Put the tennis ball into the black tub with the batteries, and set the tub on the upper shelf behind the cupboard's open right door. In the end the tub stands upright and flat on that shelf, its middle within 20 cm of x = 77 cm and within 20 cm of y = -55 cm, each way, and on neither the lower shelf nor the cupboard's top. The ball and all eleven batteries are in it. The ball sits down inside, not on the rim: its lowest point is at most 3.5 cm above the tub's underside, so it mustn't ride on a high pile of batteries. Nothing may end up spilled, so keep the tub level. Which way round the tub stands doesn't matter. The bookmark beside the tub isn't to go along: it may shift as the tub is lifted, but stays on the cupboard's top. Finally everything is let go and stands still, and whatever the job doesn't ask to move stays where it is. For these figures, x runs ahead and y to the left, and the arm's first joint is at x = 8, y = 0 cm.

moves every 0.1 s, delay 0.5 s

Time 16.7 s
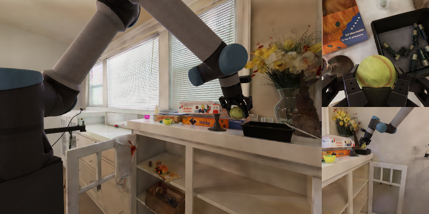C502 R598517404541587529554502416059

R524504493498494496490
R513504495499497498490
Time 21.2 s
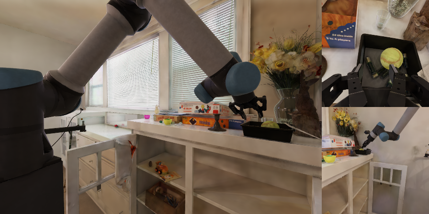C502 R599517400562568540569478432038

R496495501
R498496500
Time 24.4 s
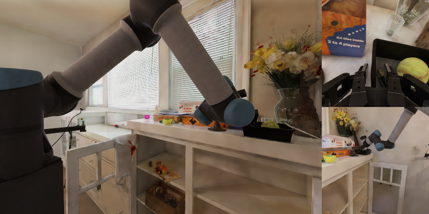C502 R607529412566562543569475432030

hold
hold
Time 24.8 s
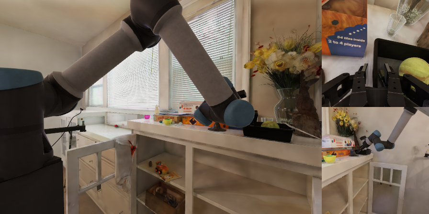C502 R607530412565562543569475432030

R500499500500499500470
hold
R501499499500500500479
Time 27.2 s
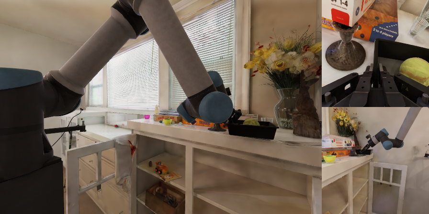C502 R580527408554563556582475448008

R468569478500504499492
R481586491500504499492
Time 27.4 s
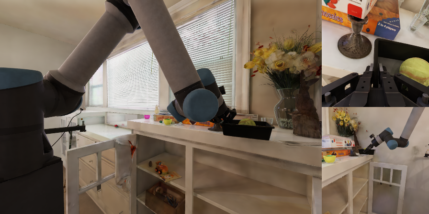C502 R572526401555563555581475447008

R491596501500503499492
R497602507500503499492
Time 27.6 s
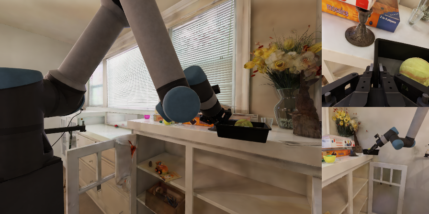C502 R563527393556563553580475445008

R500604510500503499492
R501606512500503499492
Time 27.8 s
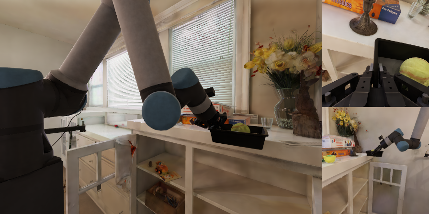C502 R558533389558563552578475443008

R502606513
R502607513500503500492
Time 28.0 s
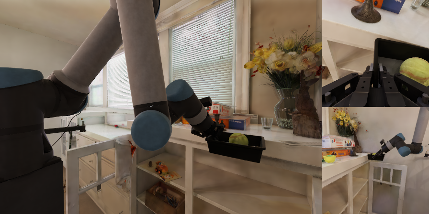C502 R556544388559563551577475442008

R502604513
R501602513501503500492
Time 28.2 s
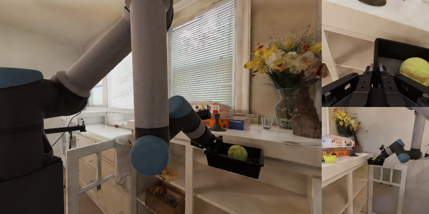C502 R557556389559563550577475441008

R501591512
R500581511
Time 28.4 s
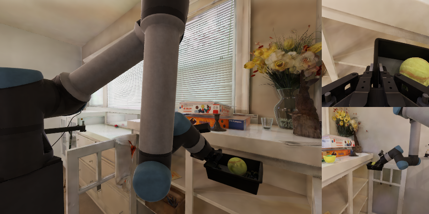C502 R557569390560562550576475440008

R500563509
R499548508
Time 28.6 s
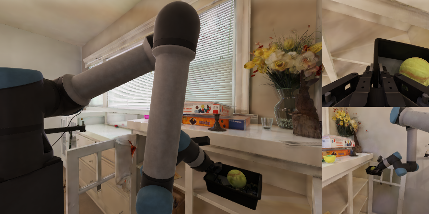C502 R558582391561563549575475439008

R499531506
R499519504
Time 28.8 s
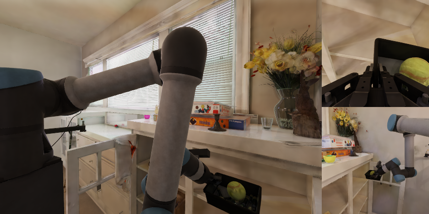C502 R558594392561563548575475438008

R499510503
R499505503
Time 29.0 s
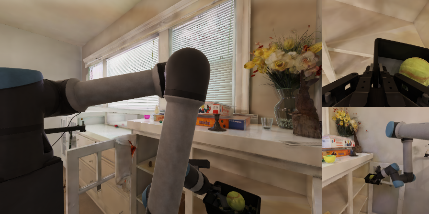C502 R558603393562562548574475438008

R498502502
R498501502
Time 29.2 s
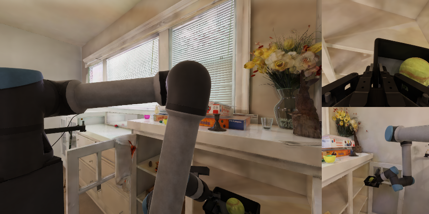C502 R558609394562562548574475437008

R498501502
hold
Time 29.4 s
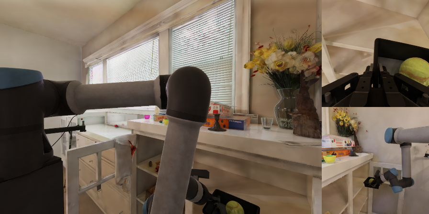C502 R558611394562562548574475437008

hold
hold
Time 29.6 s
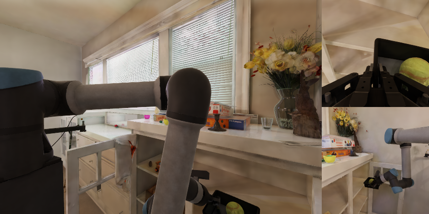C502 R559611394562562548574475437008

hold
hold
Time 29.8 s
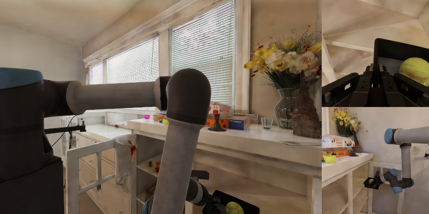C502 R558611395562562548574475437008

hold
R504502504
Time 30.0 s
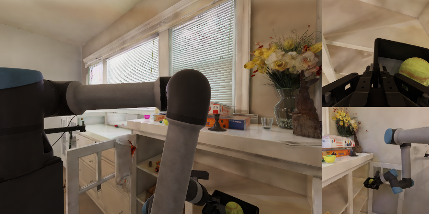C502 R558611395562562548574475437008

R508505508
R516511517
R523517526
R534523539
R542526549499501500492
R550525558
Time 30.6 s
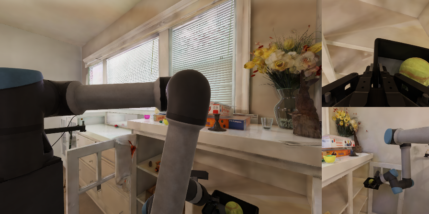C502 R558611395562562548574475437008

R555523564
R558518568
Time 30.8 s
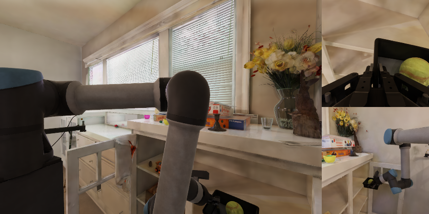C502 R560613397562562548574475437008

R559513571499500501492
R560510571
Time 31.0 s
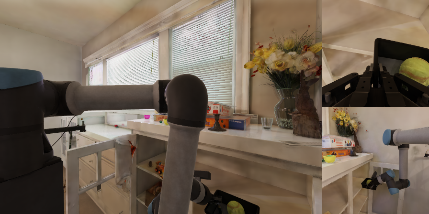C502 R565616402562562548574475437008

R559507571
R554509564499500502492
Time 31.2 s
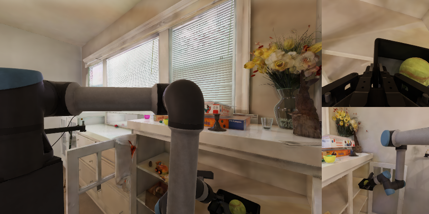C502 R571619409562562548573474437008

R548510558
R536514544
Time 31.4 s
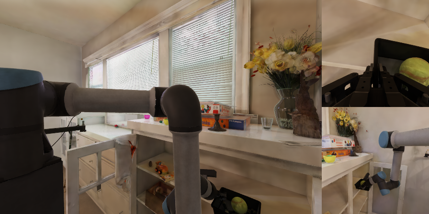C502 R578621417562562547573474437008

R526516531
R515514519
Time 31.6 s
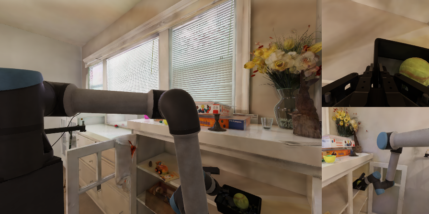C502 R585622426562563547574474437008

R508510510
R504506505
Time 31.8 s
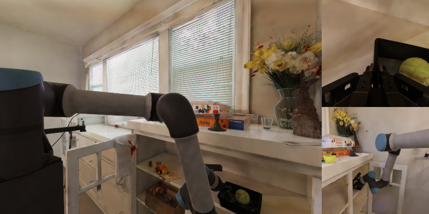C502 R592623434562563547574475437008

R502503502
R501502501
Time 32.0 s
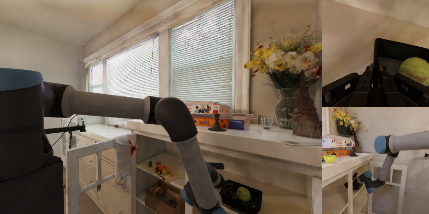C502 R596625439561564547574475437008

hold
R500501500499500500520
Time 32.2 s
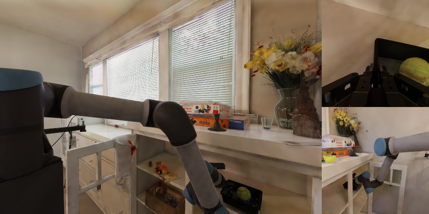C502 R598626441561564547574475437008

R500500500499500500520
R500500500499500500520
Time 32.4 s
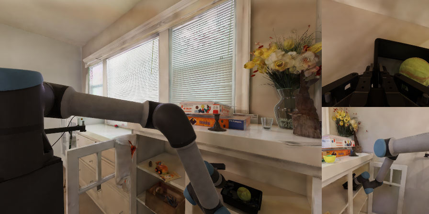C502 R598627442561564547574475437008

R500500500500500500520
R497494498500500500516
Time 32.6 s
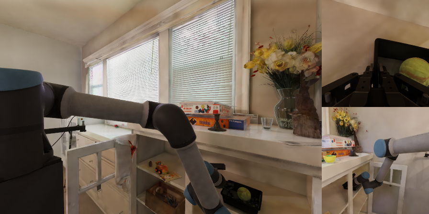C502 R598627442561564547574475437008

R494488497
R486477491
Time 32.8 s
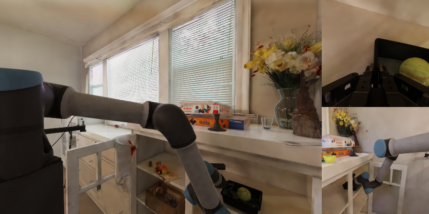C502 R598627442561564546574475437008

R479466486
R467468471
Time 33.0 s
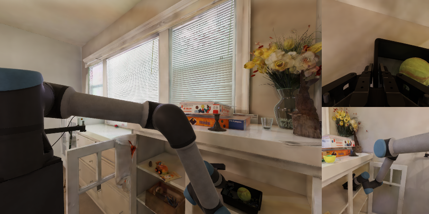C502 R598627442561564546574474438027

R457473457
R448481445
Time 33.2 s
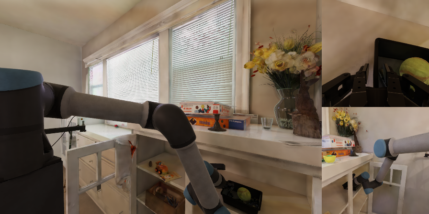C502 R598627441561564546574475438028

R443487437
R444490437
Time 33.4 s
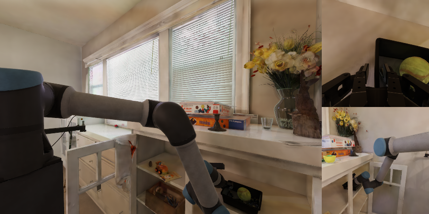C502 R596625441561564546574475438028

R446492439
R456492449
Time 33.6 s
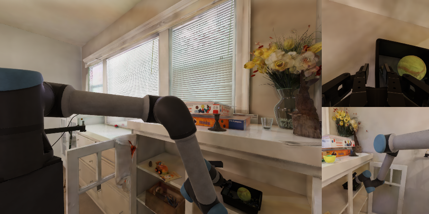C502 R591621437561565546574475438028

R465493459
R478494473
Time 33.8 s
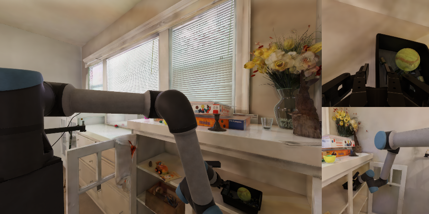C502 R585620430561565546574475438028

R488495483
R495495491
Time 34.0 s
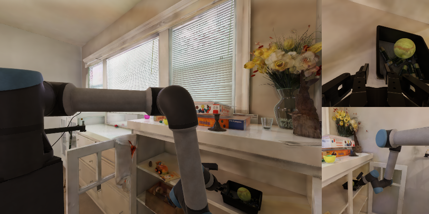C502 R578619423561565546574475438028

R499496495
R501496497
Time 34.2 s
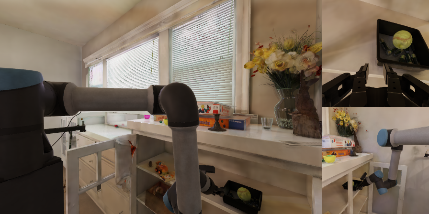C502 R572619417561565546574475438028

R501496498
R502497499
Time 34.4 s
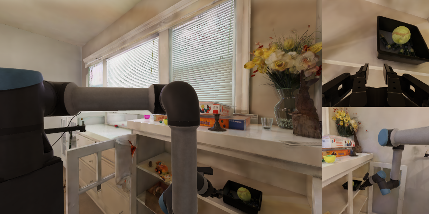C502 R569619414561564546574475438028

R501498500
hold
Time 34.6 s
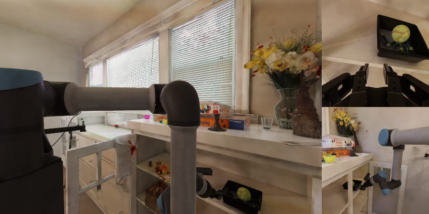C502 R569619413561564546574475438028

hold
hold
